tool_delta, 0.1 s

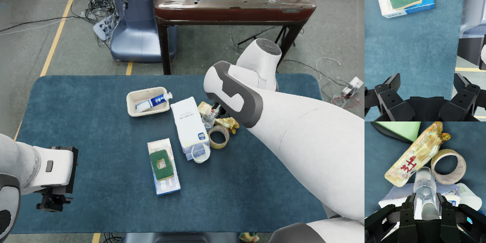R 127 707 349, -25 97 -6, 22 -1 -98, 32. L -300 559 70, 2 100 0, 6 0 -100, 85. Camera 874, -1 92 40, 100 1 0

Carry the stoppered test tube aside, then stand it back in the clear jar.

R501498497500500500468
